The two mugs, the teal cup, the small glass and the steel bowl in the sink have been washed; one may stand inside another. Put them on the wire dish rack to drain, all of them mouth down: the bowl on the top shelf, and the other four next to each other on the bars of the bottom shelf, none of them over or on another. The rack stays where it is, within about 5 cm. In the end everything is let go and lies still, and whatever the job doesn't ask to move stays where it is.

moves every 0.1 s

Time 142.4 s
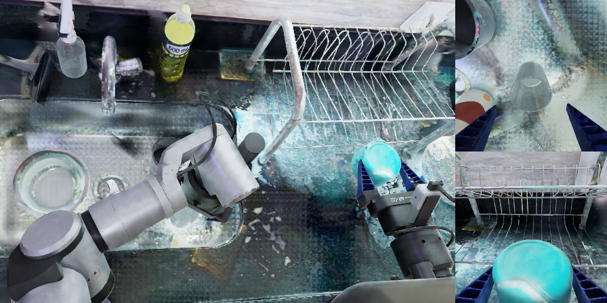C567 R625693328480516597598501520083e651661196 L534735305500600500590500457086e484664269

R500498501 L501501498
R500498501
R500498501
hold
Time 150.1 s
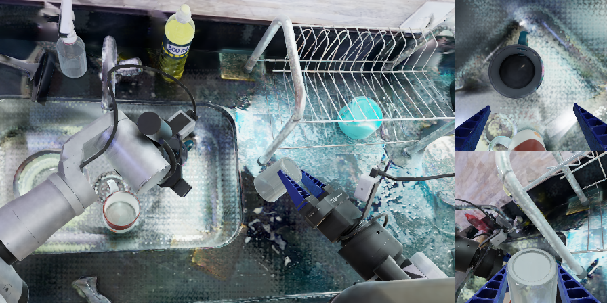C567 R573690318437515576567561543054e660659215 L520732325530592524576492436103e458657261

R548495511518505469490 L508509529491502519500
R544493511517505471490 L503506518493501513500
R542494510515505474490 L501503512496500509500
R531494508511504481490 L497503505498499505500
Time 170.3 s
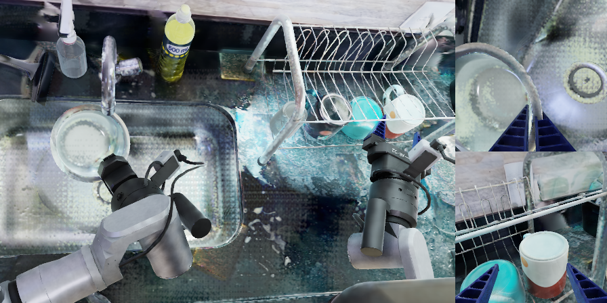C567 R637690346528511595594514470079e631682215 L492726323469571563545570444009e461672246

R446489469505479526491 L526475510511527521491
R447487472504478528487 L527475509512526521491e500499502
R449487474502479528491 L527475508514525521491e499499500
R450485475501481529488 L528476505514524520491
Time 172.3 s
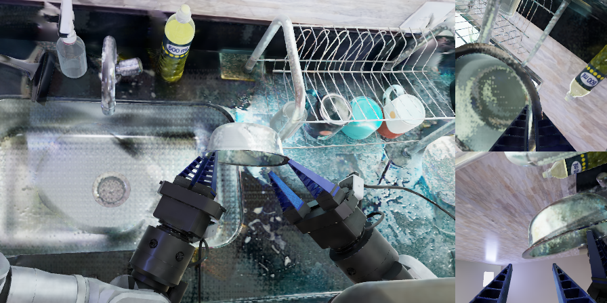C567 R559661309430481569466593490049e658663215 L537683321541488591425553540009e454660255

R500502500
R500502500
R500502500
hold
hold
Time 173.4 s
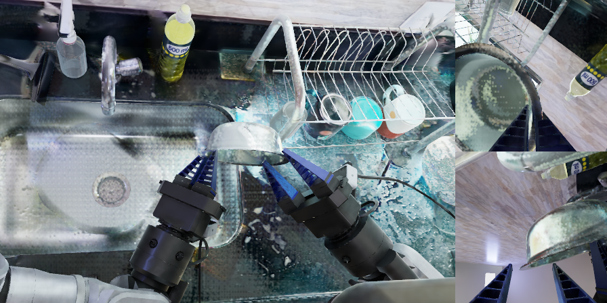C567 R556661314429482568465593488049e656666221 L537682321541488591425552540009e454660255

R486495514
R490496510
R495498505500500501465
R498499502500500500465
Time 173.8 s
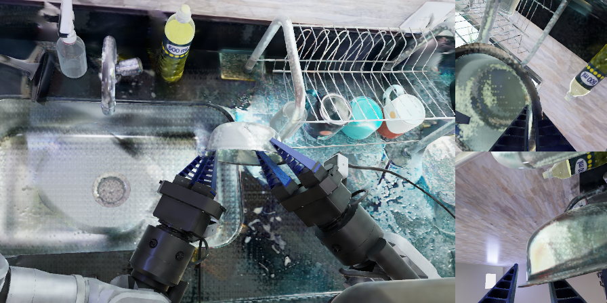C567 R552660317430481568464592488027e653669224 L537682321541488591425552540009e454660255

R499500501500500500465
R500499500500500500482
R500501500500500500487
R499501500500500500487
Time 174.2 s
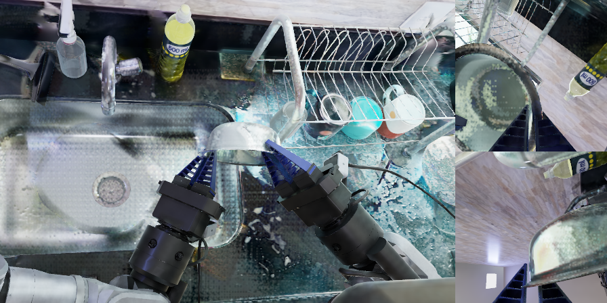C567 R552659317430481568463592488014e653669225 L536683321540488591425552540009e454660255

R499501500500500500487 L500500499500500500540
L500500498500500500540
R501500501500500500489 L498501496500500500540
R501498501501500500490 L496503494500500500524
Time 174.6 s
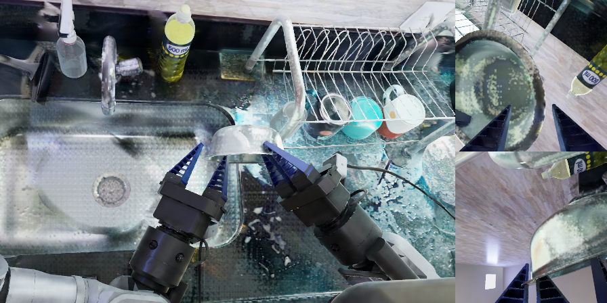C567 R552660317430481568464592488010e652669225 L537682320541487590425552541055e453660254

R500498500501500500491 L491506486499499500510
R500498500501500500491 L487506479
L484508475
L481508474e483501476
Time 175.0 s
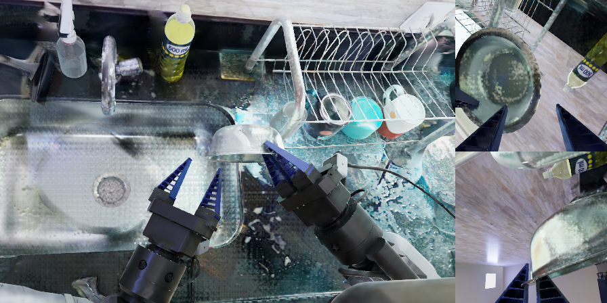C567 R552660317430481568464593489010e652669225 L532682312540487590425552541061e450660250

L482507480e483500477
L484506488
L491503495
L496504497
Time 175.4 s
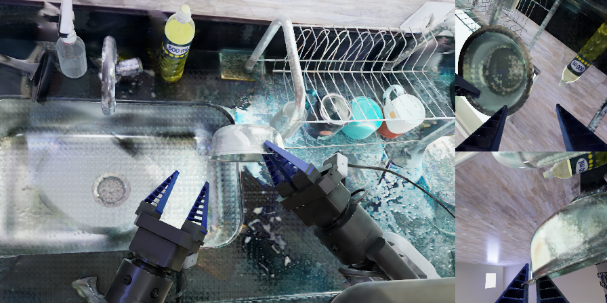C567 R552660317430481568464593489010e652669225 L528683307540487591425552541061e447660244

L498503499
L498503499
L498503499
L498503499
L499503499
L499502500
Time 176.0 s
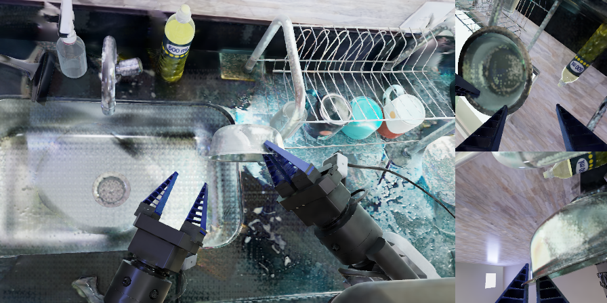C567 R552660317430481568464593489010e653669224 L528684307540488591425553540061e446660244

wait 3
R510494492505501499491
R519487483510502499491
R533480474516504498491
R543473468521505496491
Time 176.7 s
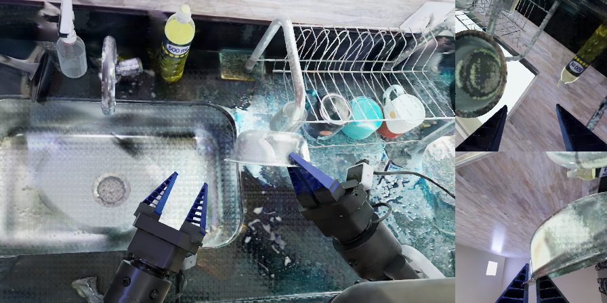C567 R563652310432468566465593509010e657664217 L527684307540488591425553540061e446660244

R548473476524507494491
R549474484527508494491
R550483501527509492491
R549492514527509491491
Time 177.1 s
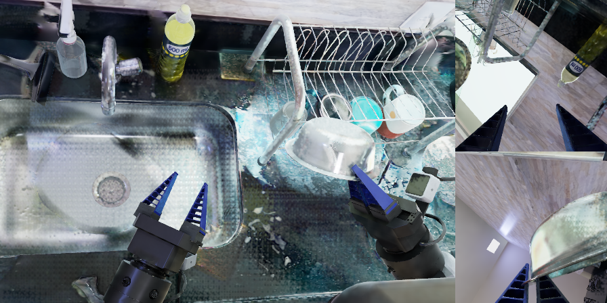C567 R580643305435451558474586544010e660658210 L527684307540488591425553540061e446660244

R546506529524510490491
R543520539519511490491
R538531545515511490491
R535537548513511490491
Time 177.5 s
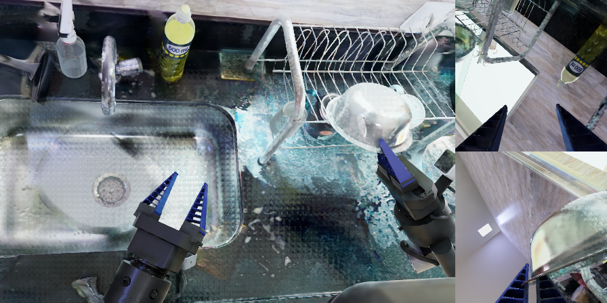C567 R597648319435442549493569572010e657664224 L527684307540488591425553540061e446660244

R525537541508508493491
R518534533504506495491
R509527521502504497491
R503521512
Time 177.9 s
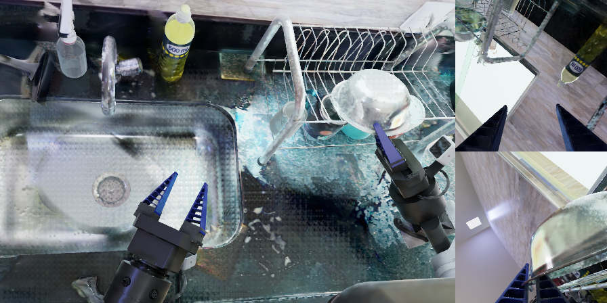C567 R605662333435442550506562579010e650670240 L527684307540488591425553540061e446660244

R499512505499500500514
R499505502499500500511
R500499498500500500521
R499497495499500500513
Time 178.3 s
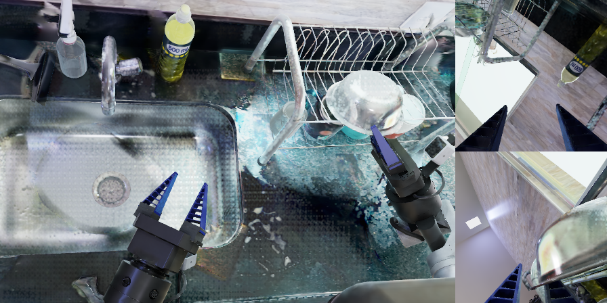C567 R604664333435443550506562578029e649670241 L527684307540488591425553540061e446660244

R501505491499500500507
R502513487
R506517485499505493500
R509516484498511487500
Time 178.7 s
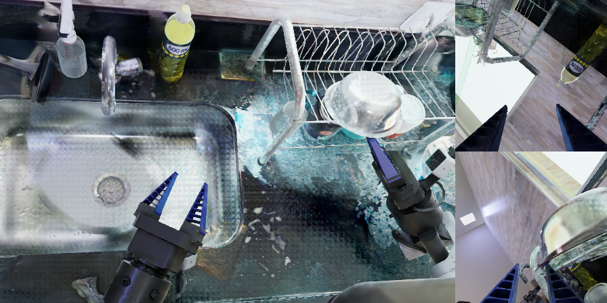C567 R605667329434445552510562578032e650670236 L527684307540488591425553540061e446660244

R513506485497514482500
R512500487497515480500
R511495490498515480496
R508495492498514481500
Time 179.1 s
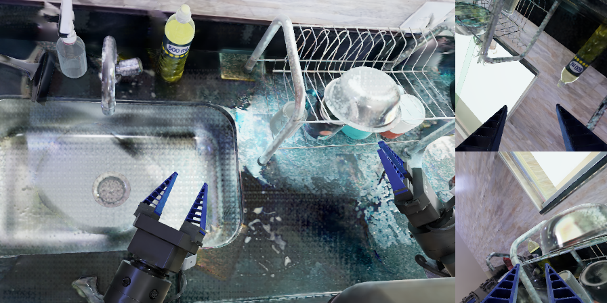C567 R612668325436468570548554569031e659661215 L527684307540488591425553540061e446660244

R507492496498513481493e510473467
R506492498498512482495e508475472
R504492501498512482495
R504493504499512482500
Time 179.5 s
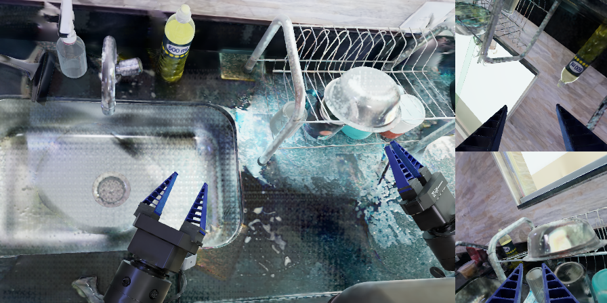C567 R615666326444486582573538557024e662652204 L527684307540488591425553540061e446660244

R503491506499511482500
R503492508499512482500
R501493507500509485500
R499495506500506489500
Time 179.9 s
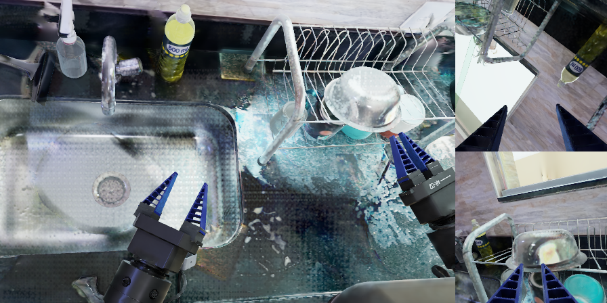C567 R616663329455498589588518544023e663648201 L527684307540488591425553540061e446660244

R500498503499503494500
hold
hold
hold
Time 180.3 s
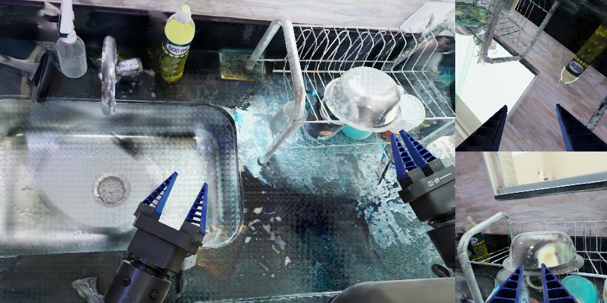C567 R616662329456500590589515543023e664647202 L527684307540488591425553540061e446660244

hold
R499505509
R497509519
R497508522
R498505520
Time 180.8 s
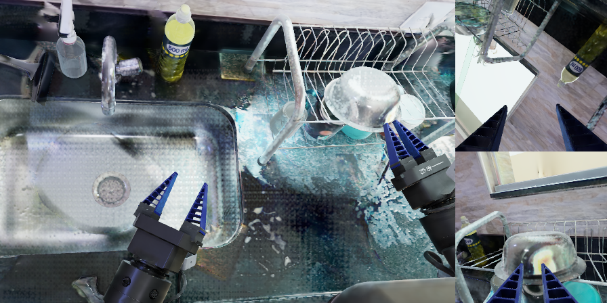C567 R615665335457500590589515543023e664650208 L527684307540488591425553540061e446660244

R498501517
R498500514
R499498513
R499498514
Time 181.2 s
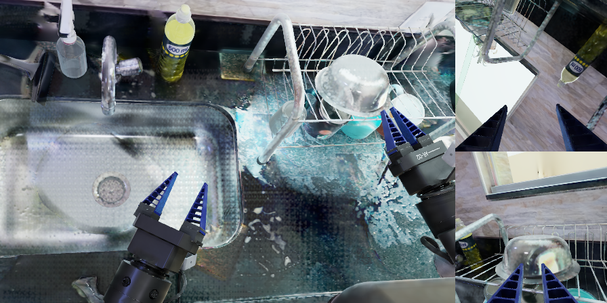C567 R614664342457500590589515543023e666651214 L527684307540488591425553540061e446660244

R500499507
R501500499
R505501488
R508500479
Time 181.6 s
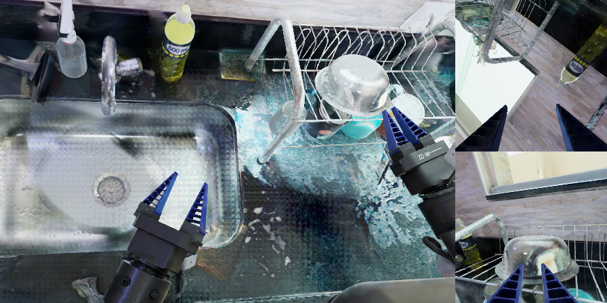C567 R615664340456500590589515543023e666650213 L527684307540488591425553540061e446660244

R509501479
R508500482
R505499490
R502500497
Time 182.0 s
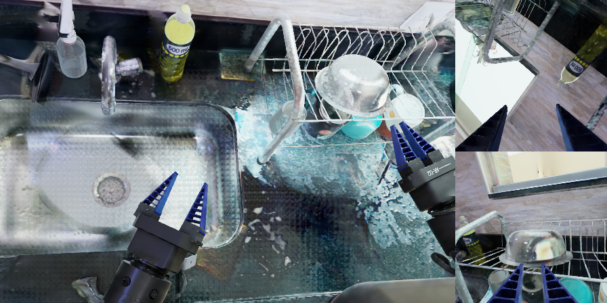C567 R618664335457500590589515543023e665648206 L527684307540488591425553540061e446660244

hold
hold
hold
hold
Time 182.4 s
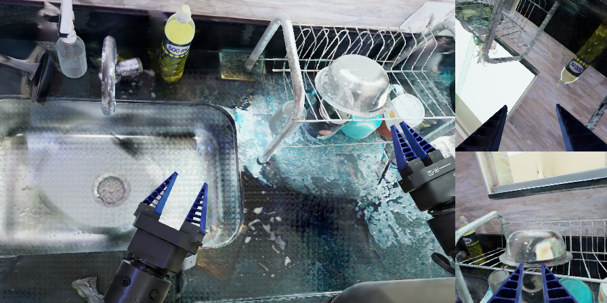C567 R618664334457500590589515543023e665648206 L527684307540488591425553540061e446660244

hold
hold
hold
hold
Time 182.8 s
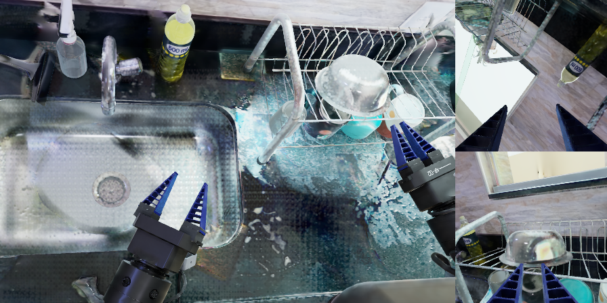C567 R618664334457500590589515543023e665648206 L527684307540488591425553540061e446660244

hold
hold
hold
hold
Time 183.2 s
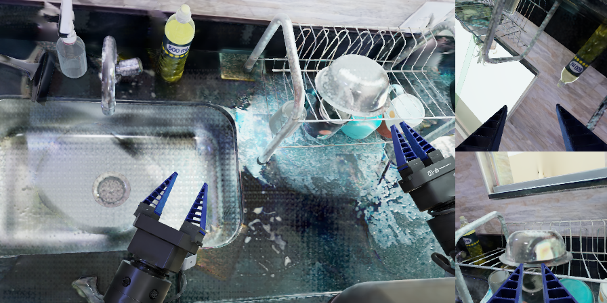C567 R618664334457500590589515543023e665648206 L527684307540488591425553540061e446660244

done
